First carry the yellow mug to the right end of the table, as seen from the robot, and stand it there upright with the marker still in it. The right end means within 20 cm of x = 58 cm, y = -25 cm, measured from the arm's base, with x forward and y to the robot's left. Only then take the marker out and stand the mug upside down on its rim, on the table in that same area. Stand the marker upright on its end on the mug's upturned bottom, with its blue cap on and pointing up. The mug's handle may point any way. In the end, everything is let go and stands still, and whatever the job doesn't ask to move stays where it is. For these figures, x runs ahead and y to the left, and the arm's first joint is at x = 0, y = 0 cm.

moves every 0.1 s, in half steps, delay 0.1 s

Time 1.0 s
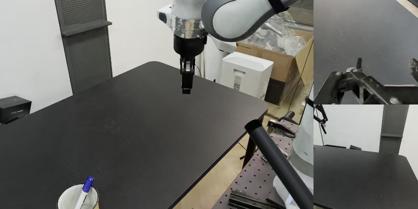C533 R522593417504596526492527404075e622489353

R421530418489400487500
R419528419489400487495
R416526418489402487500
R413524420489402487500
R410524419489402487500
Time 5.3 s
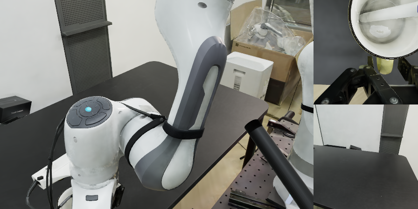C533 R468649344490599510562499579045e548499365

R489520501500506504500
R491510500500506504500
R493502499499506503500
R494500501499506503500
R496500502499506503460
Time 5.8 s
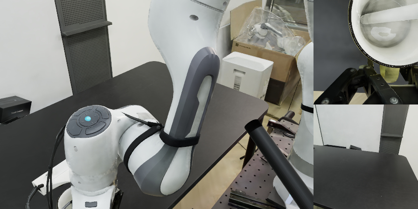C533 R467652344489599510562499579045e545502364

R498500501499506503460
R498500501499504503460
R498502501501502502468
R501502502501502502477
R503502501500500500484
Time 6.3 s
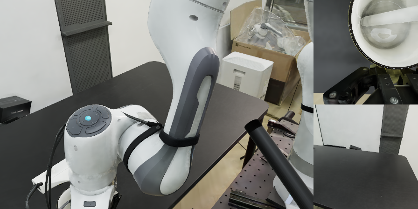C533 R466652344488599510563500577016e545502364

R503502501500500500484
R503502501500500500484
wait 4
R503476501
R503452501
R512422530500510500490
R521394557500522500490
R535398596499536498490
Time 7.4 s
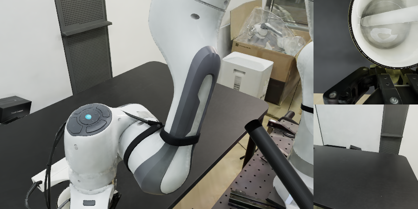C533 R466651344488599510564500577016e545501364

R548416623499546498490
R560440638499552498490
R563460640499554498490
R564468638499556498490
R560468633500556500490
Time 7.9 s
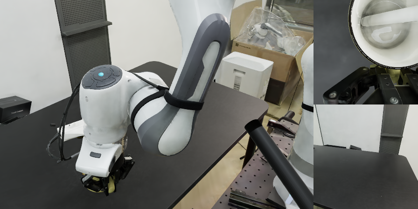C533 R472642368492599513584500555016e555494371

R554468630498556501490
R551466629498556501490
R551466629497556504490
R549468629497556504490
R549468629497556504490
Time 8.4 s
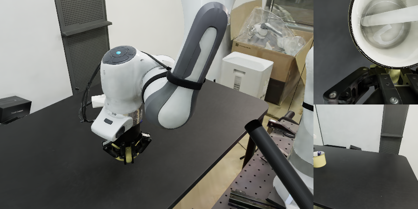C533 R481642395498599516597499523016e559492377

R548470628497556504490
R547470626497556504490
R545472625498556501490
R545472625498556501490
R541472627498556501490
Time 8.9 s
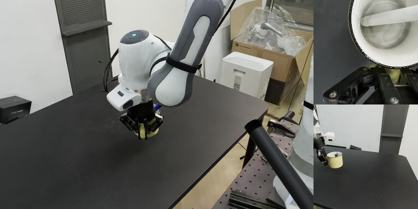C533 R490642421502599516599500488016e561491384

R538474628498558501490
R535478632497558499490
R533482633496558500490
R529486635496556500490
R529488635496556500490
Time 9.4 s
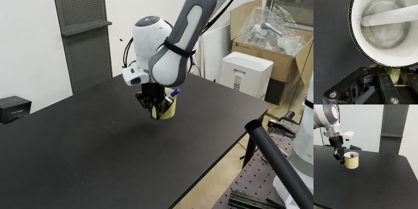C533 R500640446506599515589501454016e562492390

R528488635495556498490
R528488635495556498490
R525488635496556500490
R519506622496550500490
R515522608496546500490
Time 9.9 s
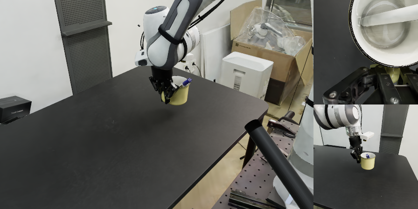C533 R509640472511599513568502427016e559497399

R503542572494532501490
R493556541494520501490
R485540516494512501490
R478520506495506503490
R475498503495504504490
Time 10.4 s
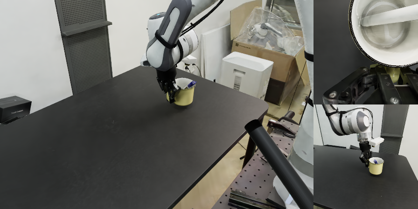C533 R514649483515598510556500417016e554504406

R475486503496504506490
R477482502496504506490
R479482501496504506490
R484484499495502504490
R494488496
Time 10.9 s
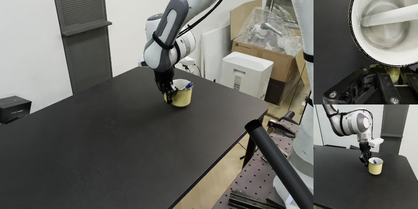C533 R511649484514599510554501416016e553505407

R502492495
R504492494
R504494494
R502494495
R503498496
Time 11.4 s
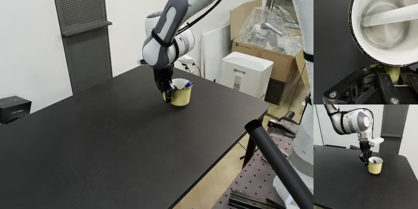C533 R510648484513599509553500415016e553505408

hold
R504502498
R504502498
R504502498
R504502498
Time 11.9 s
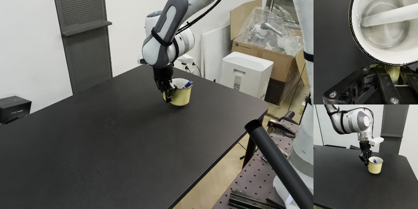C533 R510648484513599508554500416016e554505408

hold
hold
hold
hold
hold
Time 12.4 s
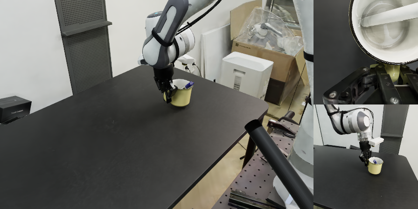C533 R510648483513599508554499416016e554505408

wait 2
R498504501
R498510501
R498516501
R498522501
R497520504
R495518504
R494516505
R492516506
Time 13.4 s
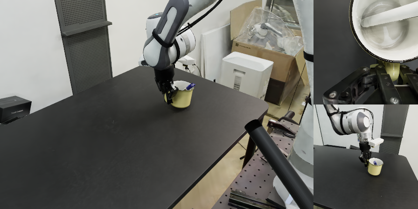C533 R511649483513599508554499416016e554505408

R494516505500500500538
R495512504500500500538
R496508506500500500537
R496506506500500500528
R494482501500500500519
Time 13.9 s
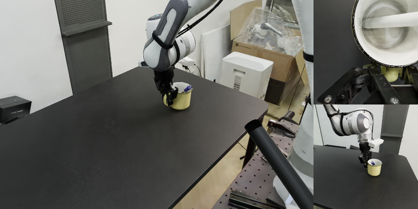C533 R511650483513599508554500416040e553505408

R492458497500500500510
R489416490500512500500
R488376484497522499500
R492360479496548502500
R496358478495568504500
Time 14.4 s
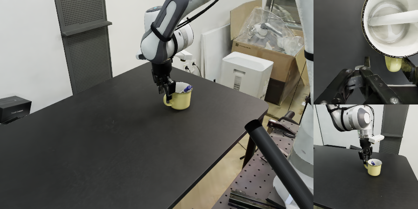C533 R508644485512599509552501415054e555504407

R512390488495580504500
R525424497495586504500
R536454509497590504500
R541474516497592504500
R541482520497592504500
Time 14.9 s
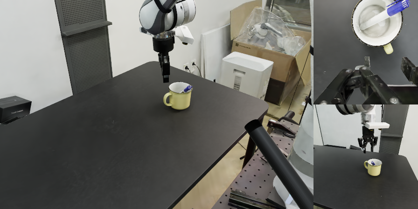C533 R508625487508600502504502400054e563497402

R540484523497592504500
R539486526497592504485
R537488526500592504485
R537492526500590504483
R535496527502588504493
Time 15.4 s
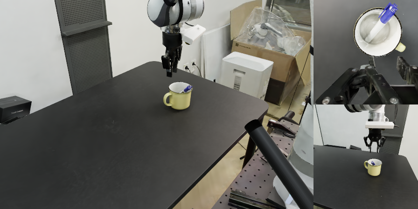C533 R515623493502600499451501413040e564496404

R527498525502576504495
R523500520503564501500
R514502511500542500500
R509504505499526498500
R504504500499514498500
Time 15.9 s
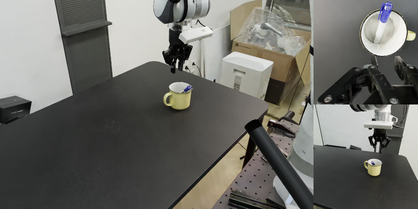C533 R519622498499600500423499437034e565496404

R504502498501510497500
R504502500501508497500
R504500498501508497500
R505500497501506497500
R504500498
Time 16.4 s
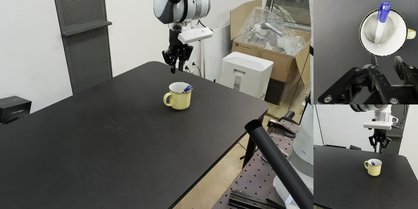C533 R519622498499600500419499441034e564497404

R503500496
R503500496
R503500496
R504500498
R505500497
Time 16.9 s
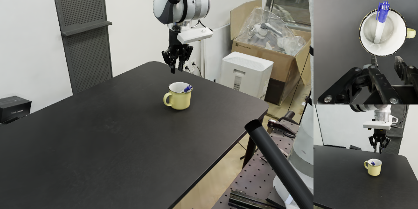C533 R519622498500600500418500442034e564497404

R505500497
R504500498
R503500496
hold
hold
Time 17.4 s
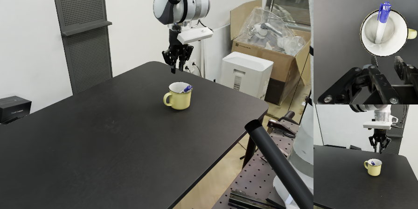C533 R520622498500600500419500442034e564497404

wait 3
R506514486
R514528473
R521548461
R524560453501502502500
R519562457
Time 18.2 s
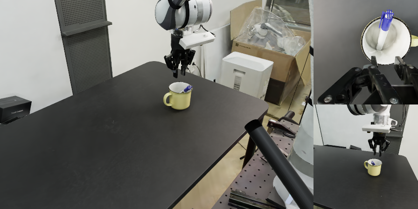C533 R523627495501600500418501442034e564497404

R512560465
R502558477
R497560488
R496554495
R497550499
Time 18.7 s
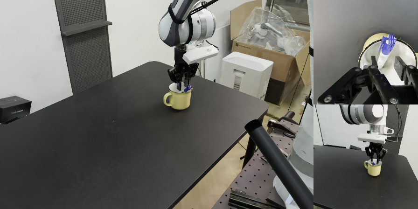C533 R526637489502600501418502443034e562498404

R498542501
R498534501
R497524504498498505500
R495516504498498505500
R494510505498498505500
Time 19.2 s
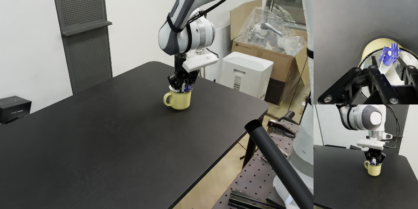C533 R526643488503600501417503444034e560500406

R494508505498498505500
R494506505498498505466
R494506505498498505466
R495506507498498505469
R497506508499498503479
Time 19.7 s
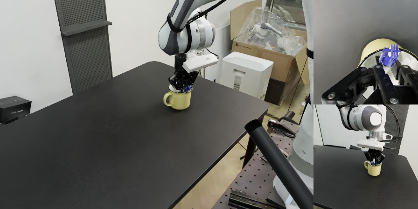C533 R526644488501600500417501444018e560500407

R496504506499498503485
R496504506500498500485
R497504504500500500485
R497504504
R499504503
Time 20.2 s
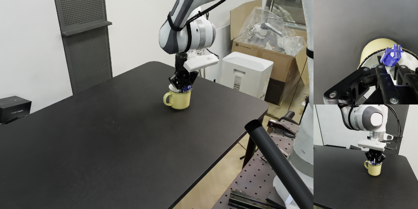C533 R526644488500600500418500443015e561500408

R498504501
R500504500
R505482493
R509458487
R515414480
R519370471
R527338458496492495490
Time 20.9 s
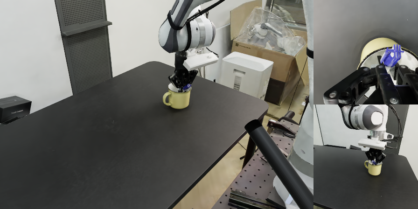C533 R525643489500600500418500443015e561500407

R532326442494486492490
R540368427486466485490
R547416417482450477490
R552460415477436471490
R552486419477426467490
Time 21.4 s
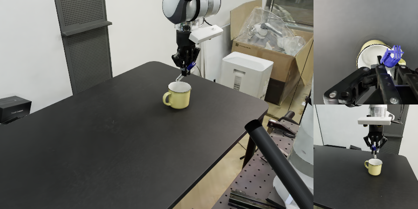C533 R528619485505600497428501431015e573490398

R550492425479424466490
R547488433483422464490
R547486437488422461490
R551484440492422460490
R551484440495422458490
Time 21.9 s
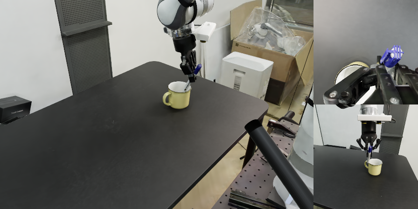C533 R534620473530595493473502404015e572490395

R553482439498422459490
R551500444501422460490
R549520450503422461490
R542558462507426463490
R531592476511430468490
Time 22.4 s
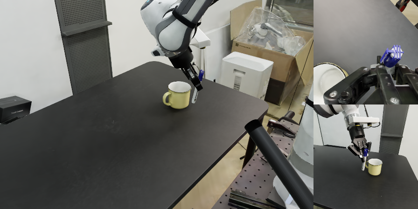C533 R539624465552584512522500403015e569490393

R523598489510444475490
R518590496511458481490
R512552501510476489490
R507518505511488495490
R503494507511494499490
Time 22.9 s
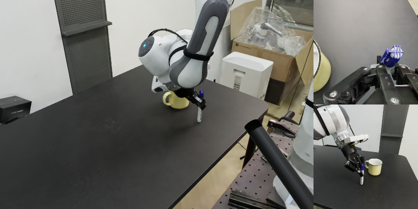C533 R542640462557577530551496414015e560495395

R502482508510498502490
R503482505510500502490
R503482505510500502490
R504484503509500500490
R504484500507500501490
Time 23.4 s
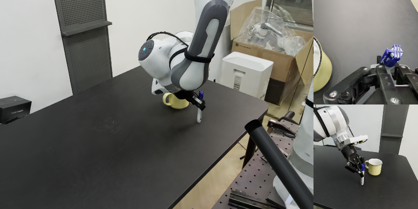C533 R542641463557575534553498415015e559495395

R507488497
R509490496
R509494496
R505496497
hold
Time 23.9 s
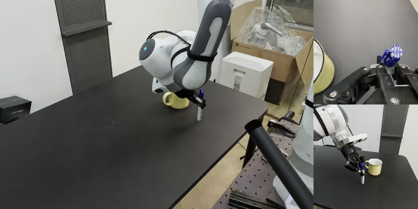C533 R542639463556575536553501415015e560494394

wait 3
R500506500
R500512500
R500516500
R499520503
R499520503
R497520504
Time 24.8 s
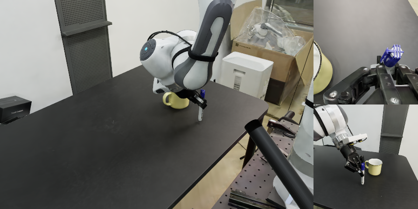C533 R543640462556575535553500415015e561494394

R495518503
R493516503
R493514503498500501540
R493514503498500501540
R491514504498500501540
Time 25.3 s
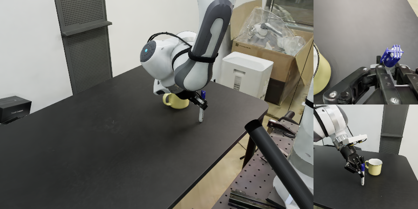C533 R544640462557574535553500415021e560495394

R491512504499500503540
R492508506501500502535
R495504504500500500526
R485484496500500500517
R473464486500500500508
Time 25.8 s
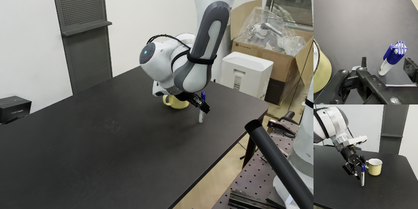C533 R542642462556575535553500415066e559495394

R458442473
R450420462
R424422477498502496490
R402430499497502495490
R386458531497500493482
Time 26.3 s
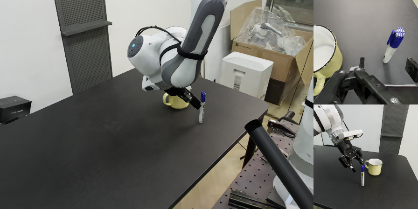C533 R532634460555574537553503415063e559495392

R378484555497500490489
R377508568497500488487
R376522575498502486500
R394526565496502487500
R411522554496502487500
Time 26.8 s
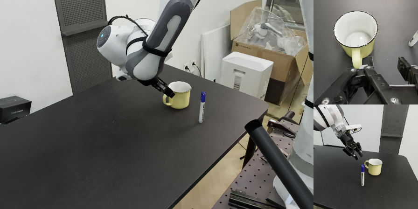C533 R510631471556573539553505416044e549502395

R445514533495502489500
R472504516494502492500
R490496503493502495500
R498490496491502495500
R504486494491502495500
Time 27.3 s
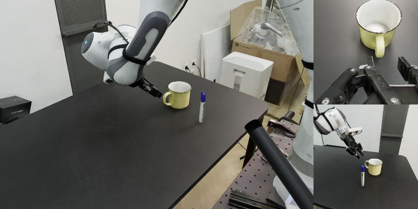C533 R500635477559570540553504416044e540512398

R505486493491502495500
R504490494492500497500
R503494496
R503496496
R504498498
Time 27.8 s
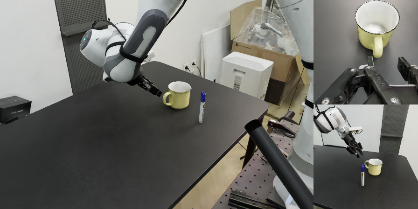C533 R500633476560571538553500415044e540512399

R504498498
hold
hold
hold
hold
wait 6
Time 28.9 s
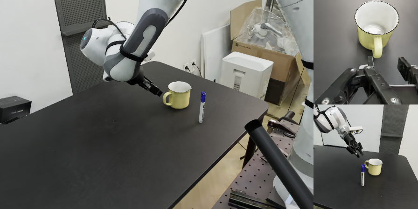C533 R500633476560571537553500415044e540512399

hold
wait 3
R508518512
R518534524503496501500
R530550534
R540562545
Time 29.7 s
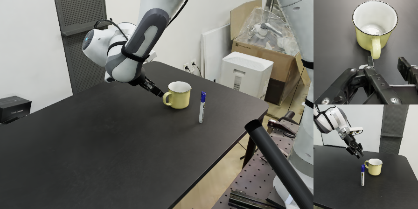C533 R502634476560571537553499415044e540512399

R538562546
R534558543
R524546535504496500500
R515538531506496499500
R505524524506496499500
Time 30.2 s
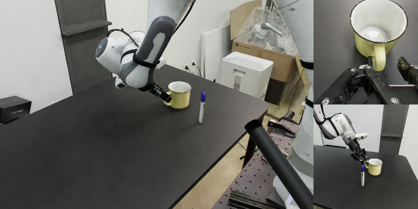C533 R510643481560572536554498416044e541514403

R499516521506498499500
R496512520507498501500
R496510520507498501500
R496510520507498501460
R496510520507498501460
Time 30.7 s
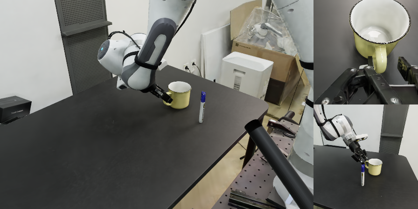C533 R511644481560572536554497416044e540514403

R496510515506498499460
R496510511504500500468
R496506506502500499478
R495504504502500499483
R495504504502500499483
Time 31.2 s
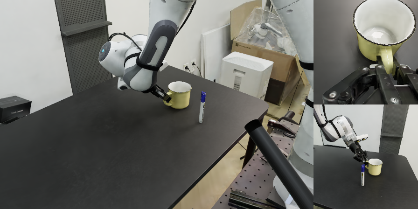C533 R511645483559571538555500416017e540515404

R495504503502500499483
R496504502
hold
hold
hold
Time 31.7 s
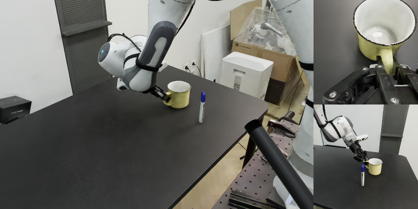C533 R510645484559571539555500417017e540515404

R499480498498500501490
R499456498497500504490
R499436498488500517490
R502416499478500533490
R510404497466500545490
R523398493461500552490
R533402486458498556490
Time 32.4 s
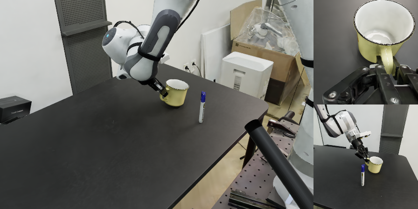C533 R507640487549581533554502416017e545510405

R534410479458496556490
R533420475458494556490
R528426475461494557490
R525432479463492558490
R524438482464492559490
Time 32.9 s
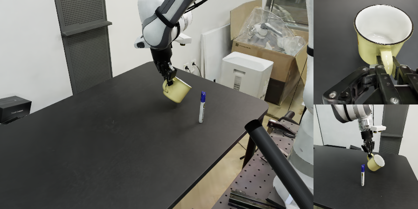C533 R512631489522597513552499414017e562499407

R524444486466492559490
R523448489469492559490
R523454493469492559490
R521460492469492559490
R518464491469492559490
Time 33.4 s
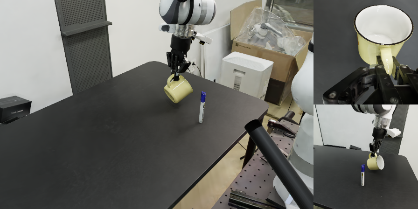C533 R517627491488599490551498414017e573496411

R513470498467492560490
R506478504469492559490
R502484513470492561490
R491496513477492553490
R484504512485494543490
